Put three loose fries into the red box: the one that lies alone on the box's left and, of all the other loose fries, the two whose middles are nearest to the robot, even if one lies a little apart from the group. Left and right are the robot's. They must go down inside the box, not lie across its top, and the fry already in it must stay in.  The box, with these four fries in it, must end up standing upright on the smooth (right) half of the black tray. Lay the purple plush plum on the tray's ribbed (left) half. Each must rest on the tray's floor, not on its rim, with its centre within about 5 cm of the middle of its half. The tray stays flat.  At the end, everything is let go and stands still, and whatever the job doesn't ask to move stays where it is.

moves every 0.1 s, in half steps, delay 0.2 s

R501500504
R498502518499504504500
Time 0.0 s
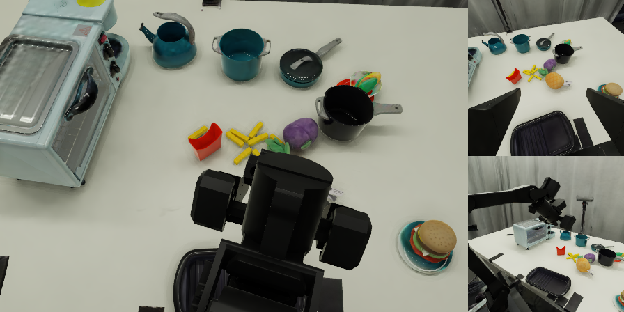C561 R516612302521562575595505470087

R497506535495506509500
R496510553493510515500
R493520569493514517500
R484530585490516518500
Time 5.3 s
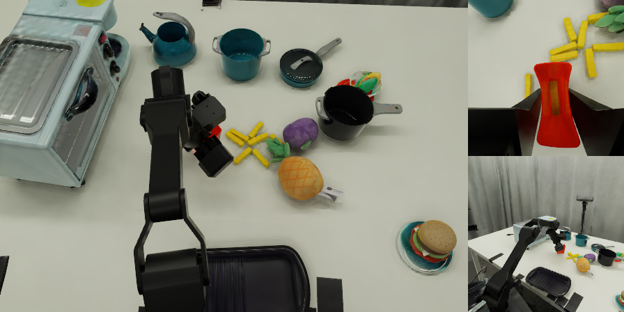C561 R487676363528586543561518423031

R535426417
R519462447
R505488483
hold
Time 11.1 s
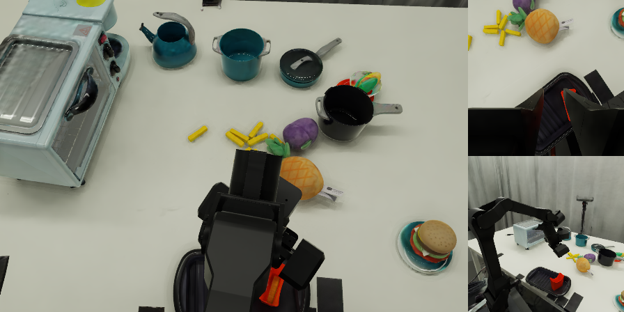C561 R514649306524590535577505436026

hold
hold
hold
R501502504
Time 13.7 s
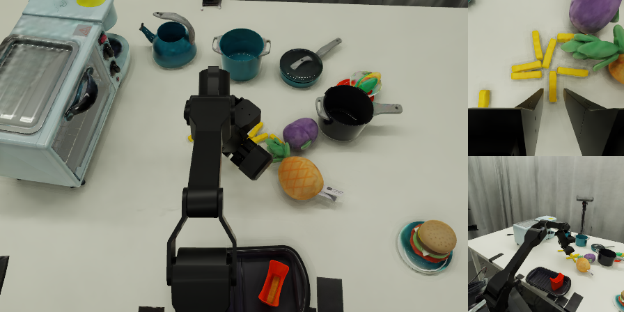C561 R505684359529591531569503427026

R505526504501502498500
R503526503
R505526506
R503520503
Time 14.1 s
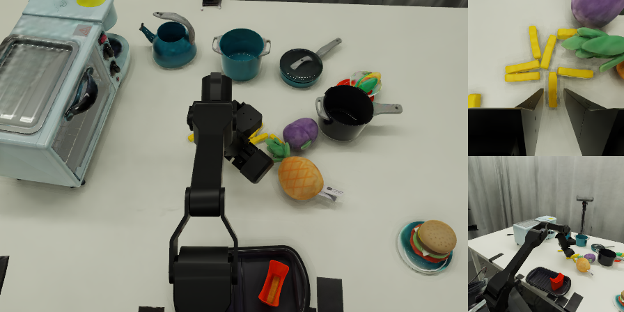C561 R506690360530590531568502427026

R502514501
R499504502500500500482
R500502500500500500482
R499500502500500500495
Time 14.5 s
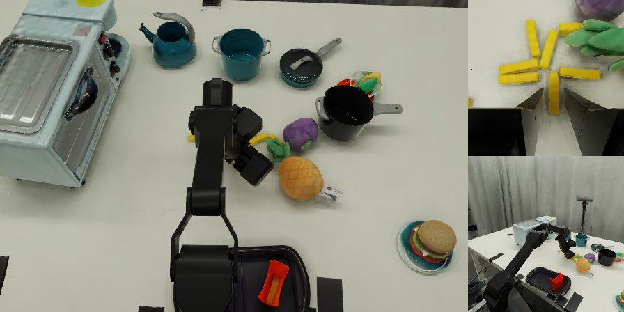C561 R507692360530590531568502427014

hold
hold
hold
R497478495
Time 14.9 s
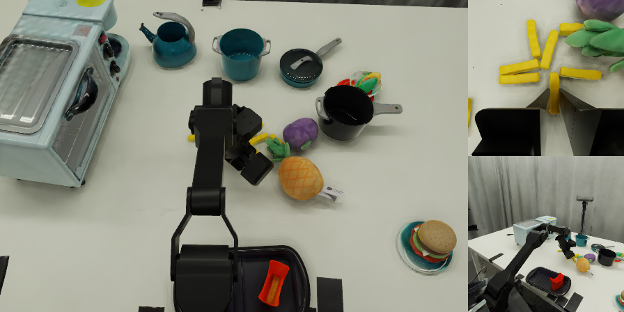C561 R507692361530590531568502427010

R492454491
R500426466
R507410445
R514416423
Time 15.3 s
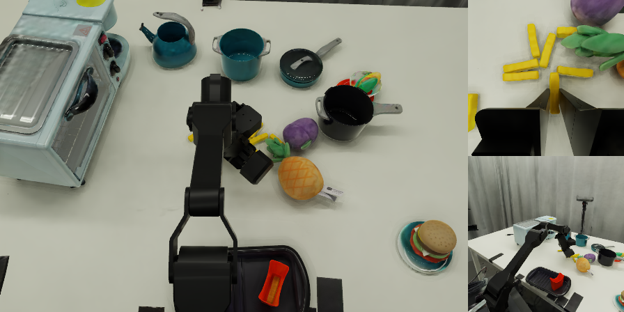C561 R506687358530591530568502427010

R515428412
R507462445
R501486484
hold
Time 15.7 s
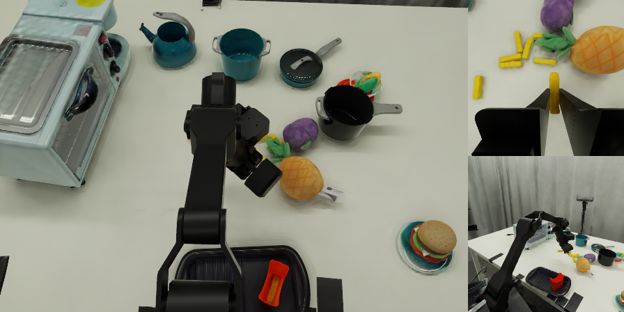C561 R508671344530590530568502426010

hold
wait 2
R503498497499498502500
R511494485497496501500
R520490464496492501500
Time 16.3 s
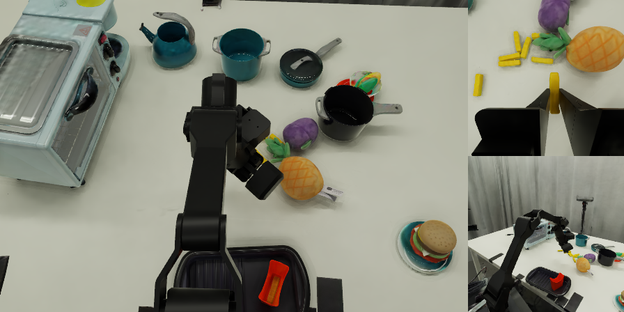C561 R508670344530590531568503427010

R525486447496488501500
R530486432493486502500
R528490417492484504500
R526492405492482504500
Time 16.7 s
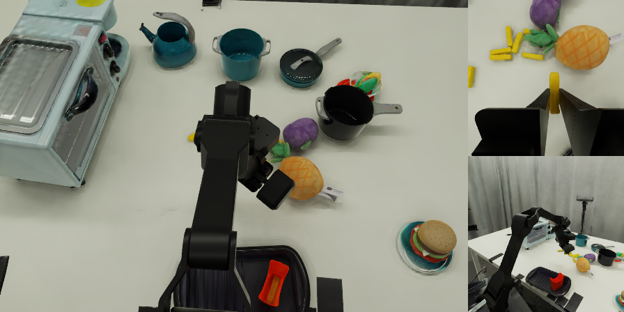C561 R512668336527592530572501431010

R524496397494480505500
R519502393494480505500
R511508392495480503500
R506514395497480503500
